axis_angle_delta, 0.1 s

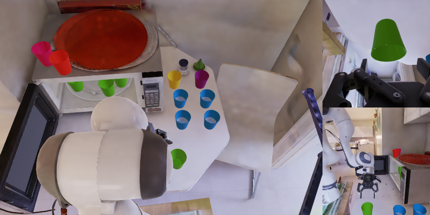R 304 -166 119, -10 -63 -77, 99 -15 0, 88. Camera -96 -73 1093, 54 -7 -84, -13 -99 0

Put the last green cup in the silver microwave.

position: -0.1 -0.3 -4.0; rotation: 0.44 -0.04 -0.90 1.0; gripper: 8.8
